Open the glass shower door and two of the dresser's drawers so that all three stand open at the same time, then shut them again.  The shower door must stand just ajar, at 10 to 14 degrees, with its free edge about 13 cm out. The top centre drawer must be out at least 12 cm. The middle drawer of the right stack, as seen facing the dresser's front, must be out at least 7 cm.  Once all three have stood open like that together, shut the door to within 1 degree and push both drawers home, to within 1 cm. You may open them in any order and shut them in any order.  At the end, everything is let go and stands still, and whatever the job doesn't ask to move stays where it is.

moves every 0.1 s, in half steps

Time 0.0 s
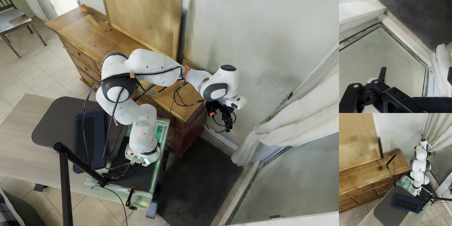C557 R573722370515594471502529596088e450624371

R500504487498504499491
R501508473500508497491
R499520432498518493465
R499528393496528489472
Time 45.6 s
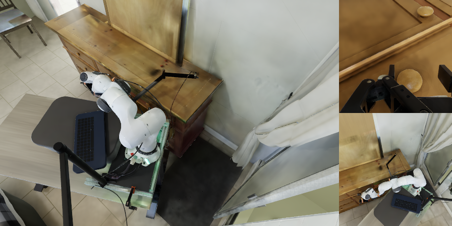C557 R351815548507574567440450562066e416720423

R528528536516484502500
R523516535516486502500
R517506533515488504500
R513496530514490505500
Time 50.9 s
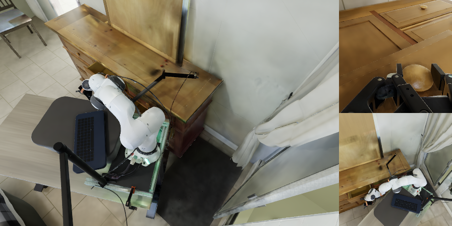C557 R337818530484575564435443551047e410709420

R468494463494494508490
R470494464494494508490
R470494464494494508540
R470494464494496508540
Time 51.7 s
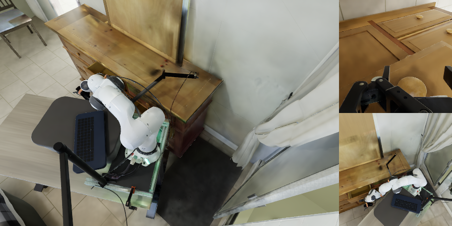C557 R331818526479576562436441550084e409708419

R512496497497502498508
R513498500
R509500502
R506500502
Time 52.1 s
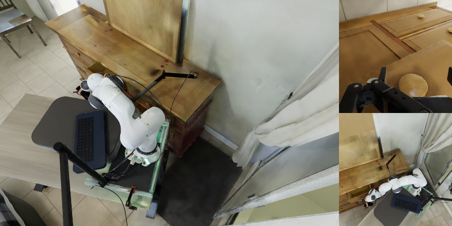C557 R332817525480576561436442551088e409706419

R503502502
R502502504
R501502506
R499502504
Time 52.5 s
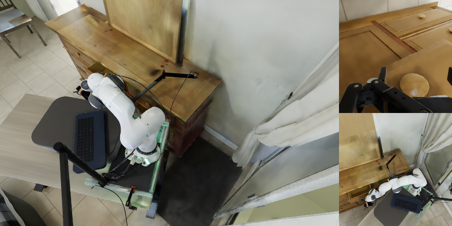C557 R333817525480577561437442552088e409706420

R499500504
R499500504
R498500503
R498498503
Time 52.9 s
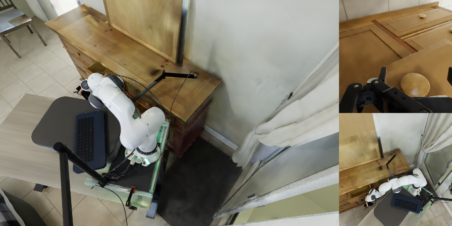C557 R333817525480577561436443551088e409706420

R498498503
R496498505
R498498503
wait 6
R500502497501498498500
R500500493502496497500
R501498488503496492500
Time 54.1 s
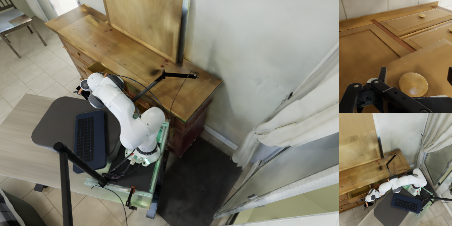C557 R333817525480577561436443551088e409706420

R505496484504494488500
R512492484506494482500
R523486487506494479500
R537486501507498480500
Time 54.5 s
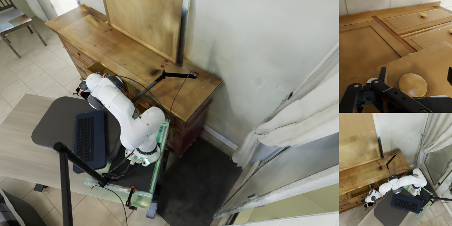C557 R333817525483576563431446548088e408705419

R546484515508500483500
R556486532508504486500e505480506
R558488542508506489500e512490511
R561490552510508490500
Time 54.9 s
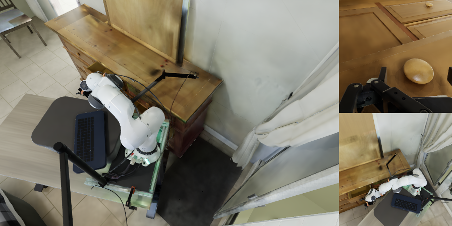C557 R339816529489575566427449546088e408704419

R561490559512510494500
R565490570513510493500
R571490579516510492500
R574492587519508492500
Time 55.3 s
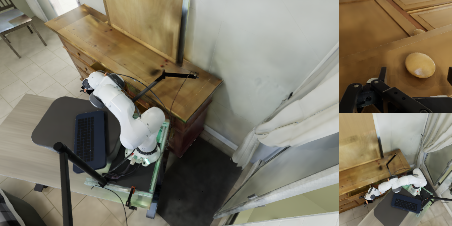C557 R347815536494572569427450547088e410705421

R575494590519508492500
R570496586519508495500
R565496580517508498500
R555498570516506499500
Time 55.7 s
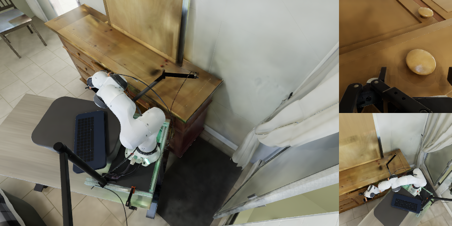C557 R356814546499568573428449547088e413709423

R547498561513504500500
R538498549512504501500
R530498540510502500500
R520498530509502502500
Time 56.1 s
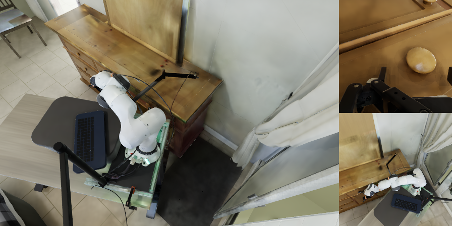C557 R361814552500566575429447547088e416712425

R511500521507500500500
R508500516507500500500
R506500512
R506500512
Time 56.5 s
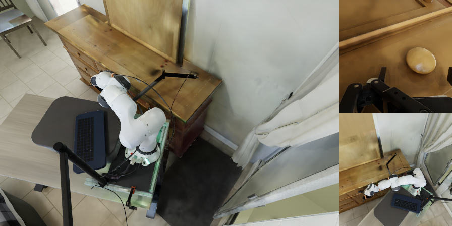C557 R362814553500566575429447546088e417713426

R504498511
R504500511
R501500506
hold
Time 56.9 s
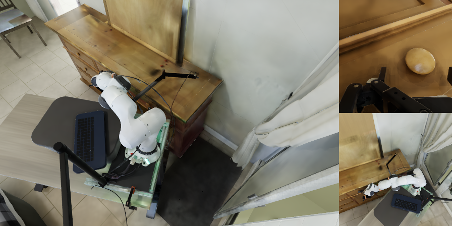C557 R362814554500564577429446545088e417714426

hold
R503498502
R503498502
R504496501
R504498501
R504498501
R504498501
R504498501
R498498496
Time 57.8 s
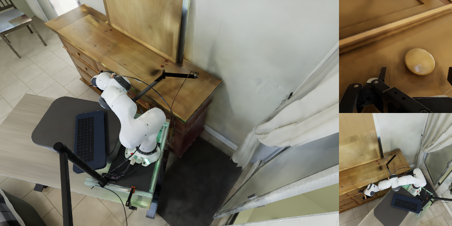C557 R362814554500564577429446545088e417715425

R493500490496498499500
R483504477496496499500
R471506465494494498500
R457512447490490497500
R446520429487488497500
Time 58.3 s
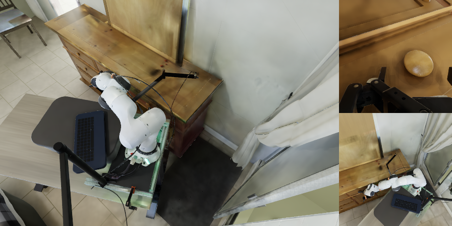C557 R361814553499564577427446543088e416715425

R443536404481482495500
R445548385478478493500
R462564368474474488500
R478576357471470485500
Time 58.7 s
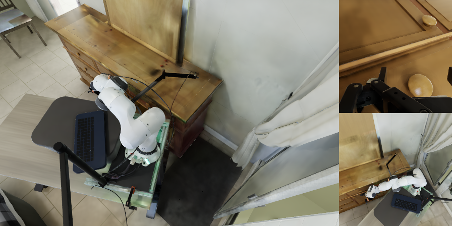C557 R355821542493568573421452538088e413713423

R500584354468470483500
R518586355468470483500
R534584360468470483500
R543580362468472483500e494462498
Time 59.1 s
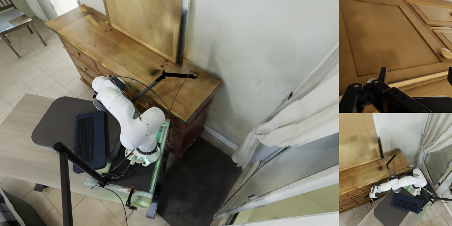C557 R360836526490577563412463531088e411712421

R552576369469474481500e499466502
R556572374469476484500
R559570379470478487500
R563570385470480487500
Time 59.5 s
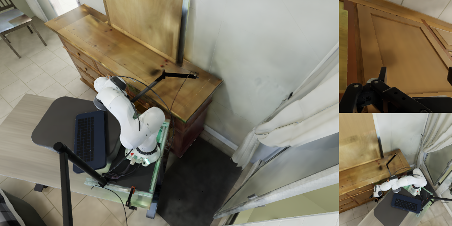C557 R372848513492585552406476525088e412712422

R565570399473482487500e515494514
R566572410477486487500
R552564429482490491500
R544556446487492490500e522512517
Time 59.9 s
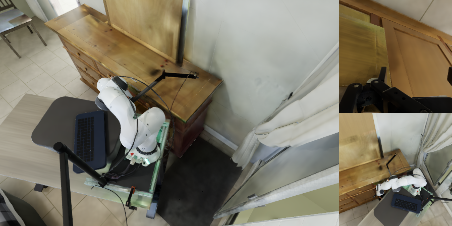C557 R385857504496590544404485522088e413713423

R535540474494494488500e524508518
R530526500500496490500
R531516529508498486500
R534512544513498483500
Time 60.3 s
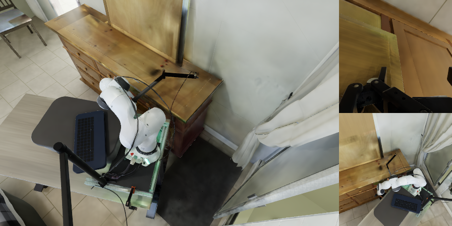C557 R390860504499590544403489521088e415714424

R539514555516496479500
R542516560516496479500e526526515
R538516556515496481500e529526515
R534516551513498483500
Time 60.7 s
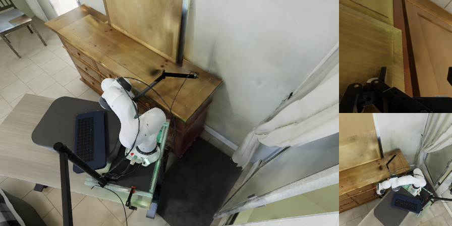C557 R399861513509585552402498520088e418717426

R521514539510498487500
R509514527506498492500
R494514511502496494500
R491512506
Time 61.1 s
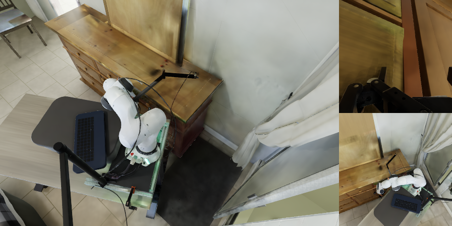C557 R402862517512583554402501520088e419719426

R492510504
R492508504
R492508504
R492508504
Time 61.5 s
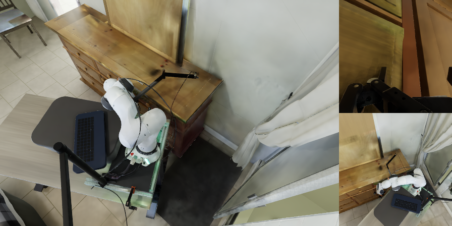C557 R402863517513583555402502519088e420720427

R495506504
R496504502
hold
hold
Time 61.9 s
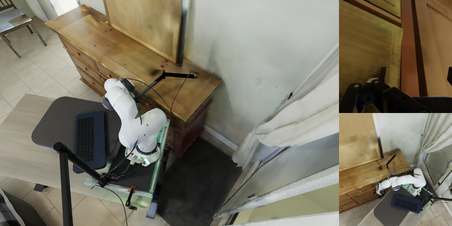C557 R401863518512583555402503518088e421720427

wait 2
R496496499500502503500
R492492501
R482482501501506506500
R473474502501508506500
R464464500500510507500
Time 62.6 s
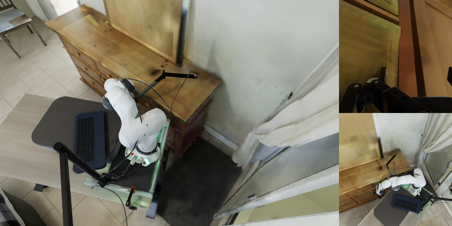C557 R400863519512582555402502520088e421720427

R458456496498512509500
R450448490497512510500
R445444480496512512500
R437440470493514512500e489426504
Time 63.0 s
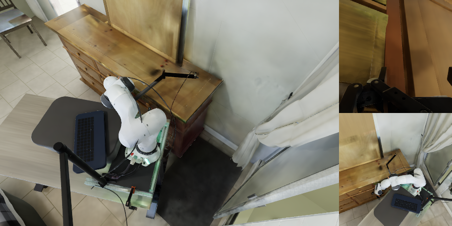C557 R395856523512581557403497525088e421716428

R435436460490514513500e489418504
R427426454488516516500
R425416450487518517500
R417396447485520519500
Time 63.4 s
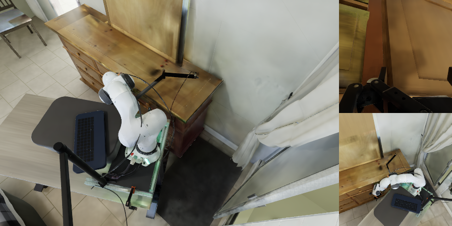C557 R385846525511582556406490533088e421708429

R411378442484522521500
R406352438482524527500
R407330434480524530500
R423312433477524533500
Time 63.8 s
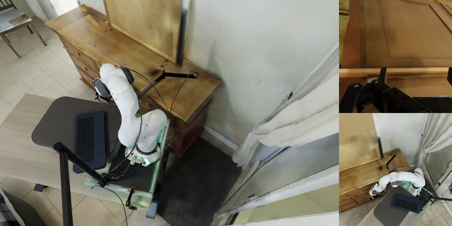C557 R372826526506586551413479545088e423694429

R437302431476524535500
R459296431478522536500
R473296429479520537500
R493300430483516535500
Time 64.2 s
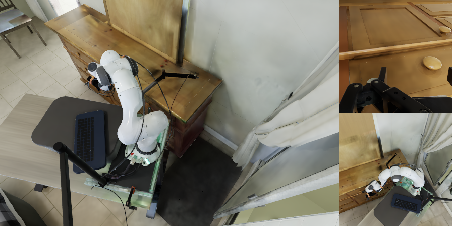C557 R366799528497589546423468556088e430676429

R507302428485516533500
R525306428489514532500
R536308430493514530500
R557314432498512526500
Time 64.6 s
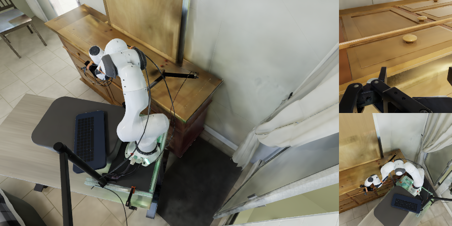C557 R371765529485588545437457564088e445655423

R570320435502514524500
R595324434509516522500
R617328436511518518500
R643344431515520514500
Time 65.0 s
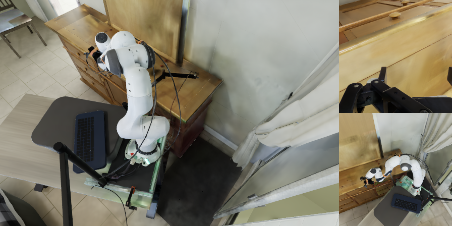C557 R388738531481584551448447567088e456639410

R663356425517524508500
R679376418519526502500
R686392411518530499500
R692408403518532496500
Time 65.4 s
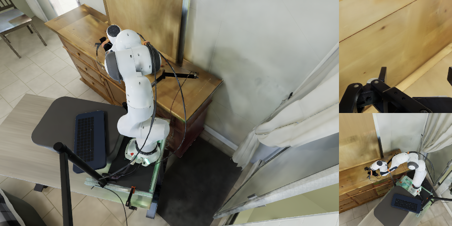C557 R418717529490579561457441569088e462627390

R699420400519534495500
R701432394518536493500
R702442390516536495500
R698454382515538494500e464488349
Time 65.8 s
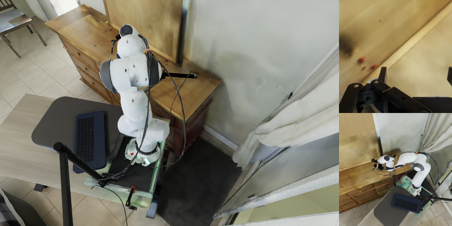C557 R452706521507574567467438572088e462622372

R695462380513538493500e456496360
R693476373510538490500
R688484369508538489500
R678496366506538489500
